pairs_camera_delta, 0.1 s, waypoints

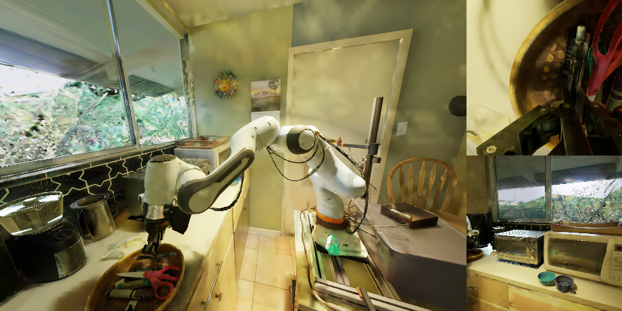R -268 335 488, -20 96 22, 7 23 -97, 11. Camera 733, -3 -98 -22

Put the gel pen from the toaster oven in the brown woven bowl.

position x=-9 y=+16 z=+4 rotation rx=-0.8 ry=-1.1 rz=+1.2 grip=-11
